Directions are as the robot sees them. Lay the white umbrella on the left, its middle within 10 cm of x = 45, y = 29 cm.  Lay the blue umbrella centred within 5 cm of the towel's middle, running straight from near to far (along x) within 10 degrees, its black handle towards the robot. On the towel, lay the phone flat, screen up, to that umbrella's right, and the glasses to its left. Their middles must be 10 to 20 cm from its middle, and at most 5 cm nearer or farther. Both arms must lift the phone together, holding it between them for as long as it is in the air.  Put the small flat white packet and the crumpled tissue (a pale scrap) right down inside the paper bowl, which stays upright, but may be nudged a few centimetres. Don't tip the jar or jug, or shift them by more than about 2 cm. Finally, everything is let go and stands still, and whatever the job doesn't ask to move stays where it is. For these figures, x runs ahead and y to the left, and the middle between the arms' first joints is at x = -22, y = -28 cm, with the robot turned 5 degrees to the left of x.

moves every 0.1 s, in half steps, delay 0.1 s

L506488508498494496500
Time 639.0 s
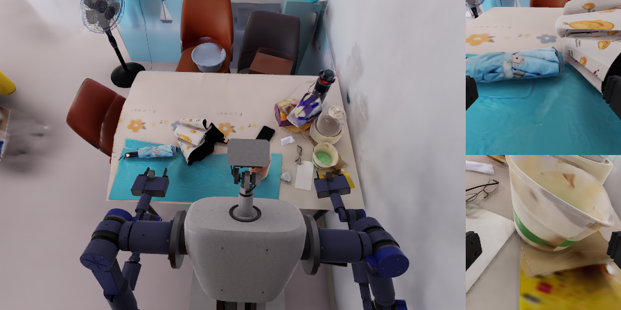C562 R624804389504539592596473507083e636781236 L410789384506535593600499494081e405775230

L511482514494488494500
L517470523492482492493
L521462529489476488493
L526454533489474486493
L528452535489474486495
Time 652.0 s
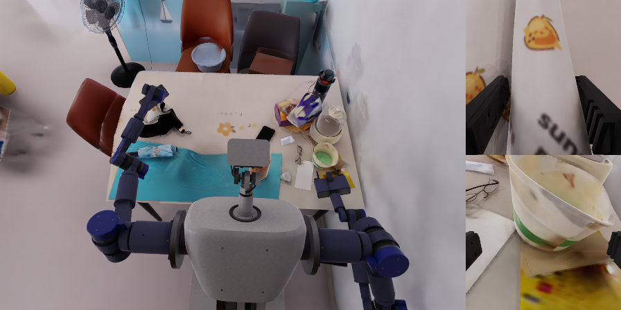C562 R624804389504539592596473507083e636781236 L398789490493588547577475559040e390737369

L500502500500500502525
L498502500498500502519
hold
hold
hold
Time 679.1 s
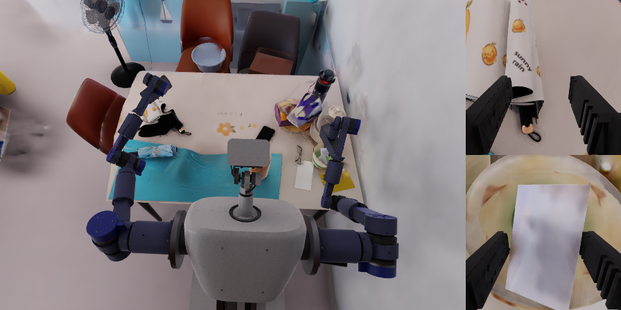C562 R628796413520598507529501404046e611774336 L408765481492588547577476559036e387733370

R498524500
R500528500
R500528500
R500528498
R500528498
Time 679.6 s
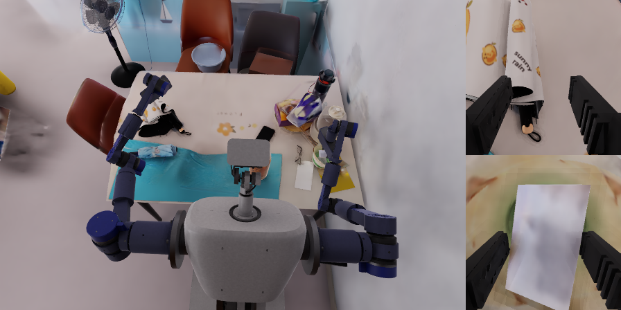C562 R628803413520598507529501404046e608776334 L408765481492588547577476559036e387733370

R502518500
R502518500
R500526500e488506493
R500528498e488506491
R500518498
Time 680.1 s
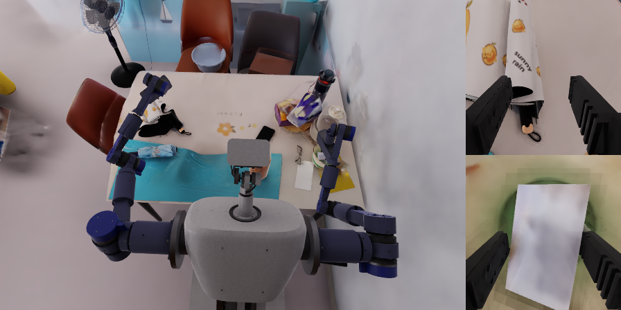C562 R628809413520598507529501404046e607778331 L408765481492588547577476559036e387733370

R500506500500500500515
R500502500500502500515
R500500500500502500507
hold
hold
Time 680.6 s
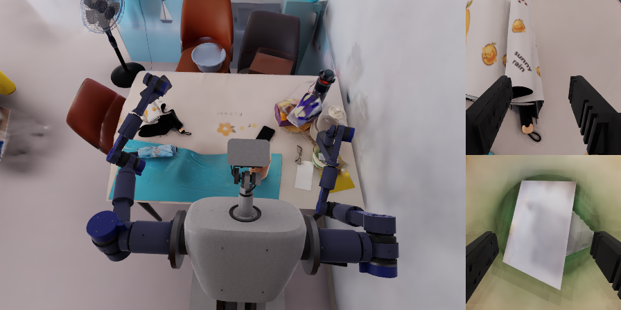C562 R628811413520598507529501404060e606778331 L408765481492588547577476559036e387733370

hold
R500474500
R500446500
R484422507502512500495
R466408512506526502495
R449414518506530502491
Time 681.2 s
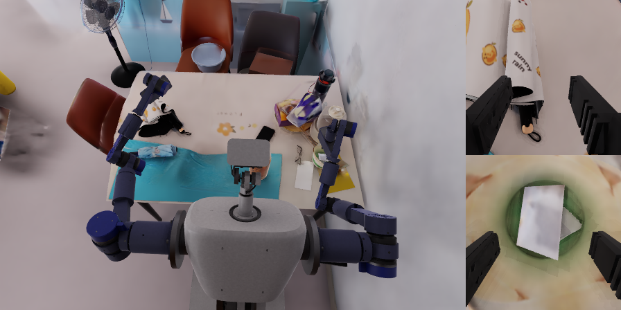C562 R626799413520598505521501402058e604774336 L408765481492588547577476559036e387733370

R439426521506530502491
R449442516506528502491e429458529
R463458514506530502491e431464519
R478480507504518502491
R494494502502502502491
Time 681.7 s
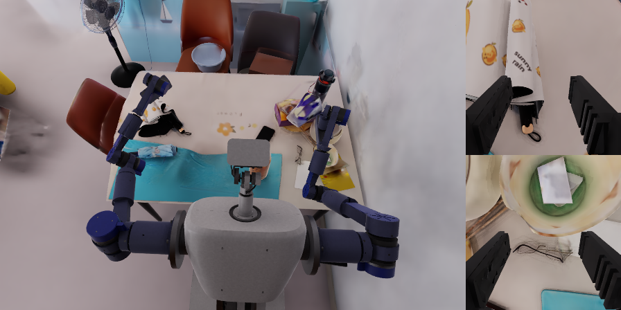C562 R613783417520598506494507400043e590764344 L408765481492588547577476559036e387733370

R500498500500500500491
R500500500500500500491
R500500500500500500491
R500500500500500500491
R500500500500500500491
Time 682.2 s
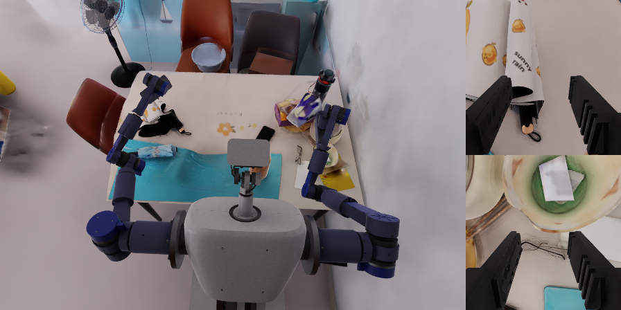C562 R613783418520598506493508401028e589763345 L408765481492588547577476559036e387733370

R500500500500500500491
R500500500500500500491
R500500500500500500491
R500500500500500500492
R500500500500500500493
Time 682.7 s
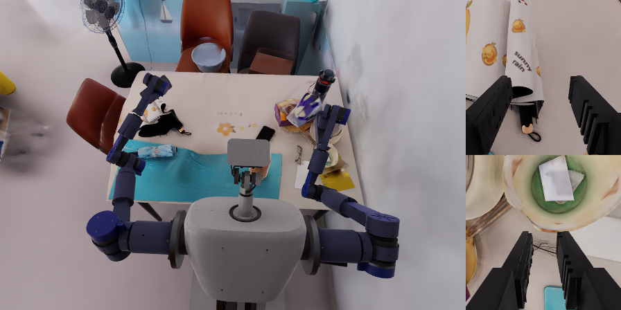C562 R613783418520598506493508401014e589763345 L408765481492588547577476559036e387733370

R500500500500500500495
R500500500500500500495
R500500500500500500495
hold
hold
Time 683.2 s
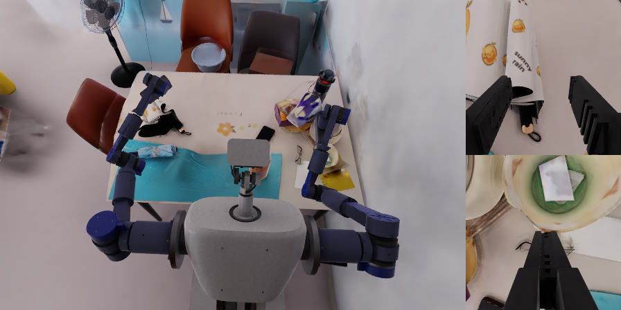C562 R613783418519598506493508401000e589763345 L408765481492588547577476559036e387733370

hold
R496502504e500500500
R485508519504500502500e502500502
R470514535508502502500e504500502
R452522548510506504500e506498504
R438530555512508507500e508496504
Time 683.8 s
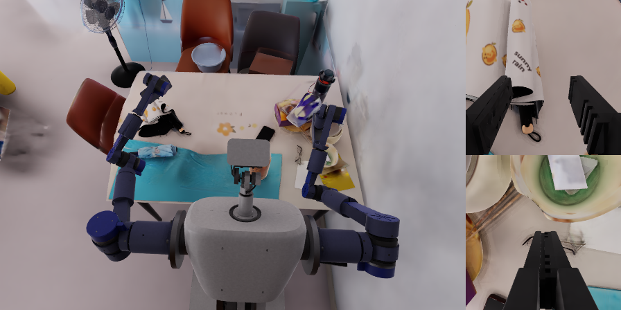C562 R608785423519598509490511401000e589763345 L408765481492588547577476559036e387733370

R427536557512508509500e508496506
R414544556511510514500e510494506
R408550550509514516500e510494506
R408554540509518518500e510494506
R407556530505518520500e512496503
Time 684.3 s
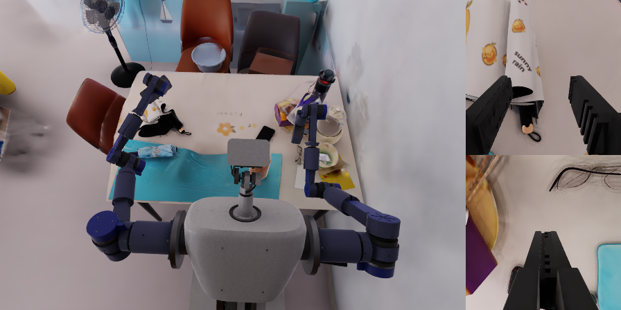C562 R586797437508598518476520405000e592762346 L408765481492588547577476559036e387733370

R413558520501520520500e512494507
R425556513501522518500e510496506
R438550505499520516500e508496504
R450542500497516512500e508496504
R466532500496512510500e506496504
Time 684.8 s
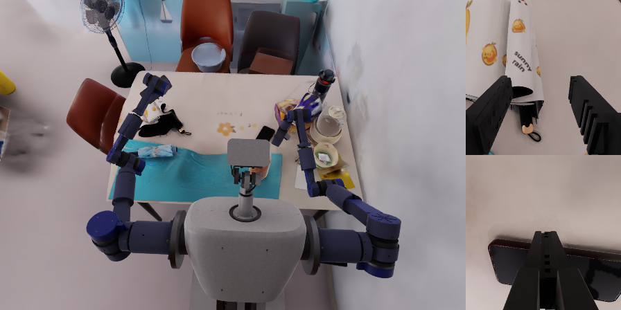C562 R565812442495598519454514412000e595761347 L408765481492588547577476559036e387733370

R482518499498508506500e504498502
R494508500e502500500
R498500500
hold
hold
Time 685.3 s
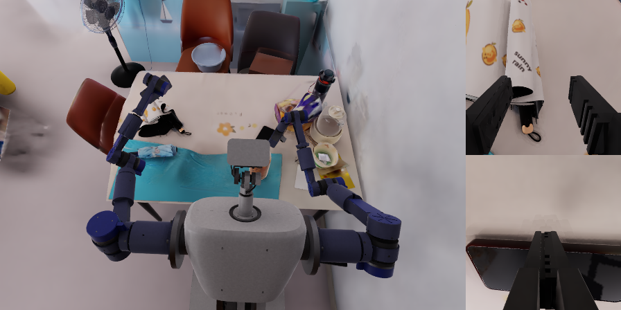C562 R561815441492598518449512415000e595761348 L408765481492588547577476559036e389734370

hold
L516508503500504498500e506502502
L558530507500516496500e520508501
L615558509500532494500e538518502
L664582507500544490500e556526501
L706598497501554486500e570532499
L733604482505558482500e580538492
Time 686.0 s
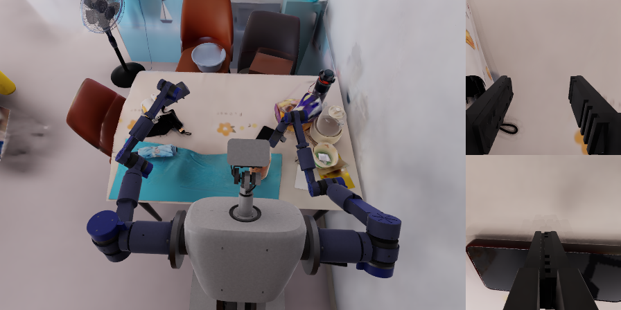C562 R561815441492598518449512415000e595761348 L443781483515587547591469529036e399738370

L751602463509558478500e585540486
L754594445511554477500e591538482
L749578433515548475500e593536476
L731562426517542475500e591534472
L703550425517534477500e585528468
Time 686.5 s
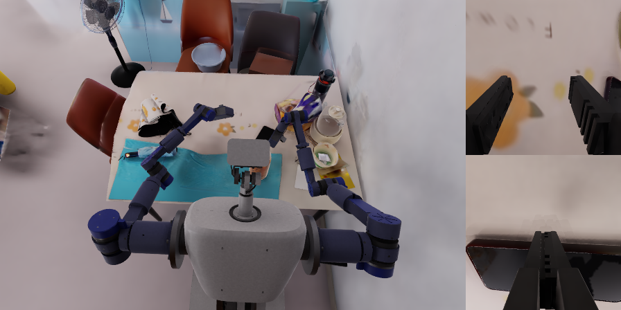C562 R561815441492598518449512415000e595761348 L504802471551575541586452482036e420747366

L673536430515526479500e575522469
L635524440513518481500e561518471
L598512454511510485500e543514476
L555508472506506494500e525508487
L520504489e512500495
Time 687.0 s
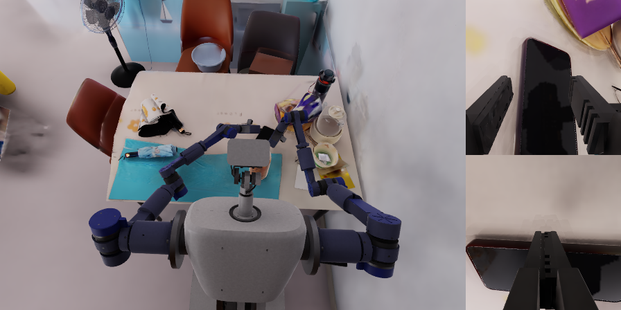C562 R561815441492598518449512415000e595761348 L541809455570560539571443460036e436752359

L504500498
hold
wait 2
R500508500 L500506500
R500514498 L498514500500498500500
R498514498500498500500 L498514500
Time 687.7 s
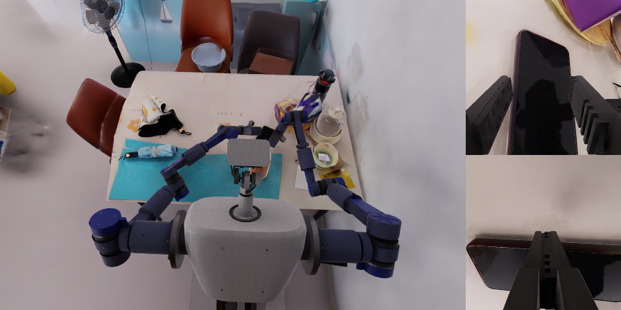C562 R561815442492598518449512415000e595761348 L542811455570560539571443459036e438752359

R498510498 L500508498
R500510498 L500508500
R500510500 L500512500
R500510500 L502510500
R500510500 L500508500
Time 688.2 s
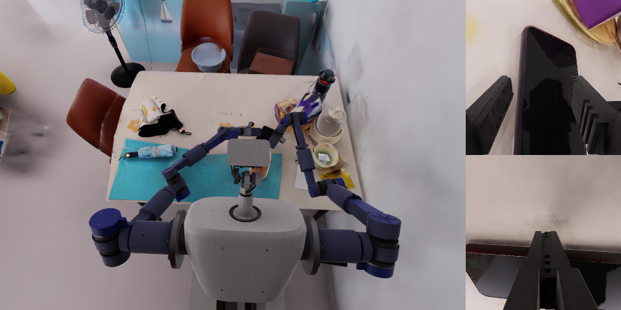C562 R561818442492598518449512415000e595762347 L542813455570560539572443459036e439753358

R500508500 L500508500
R500508500 L500508500
R500506500 L502506500
R498504502 L504502498
R494502502 L506500496
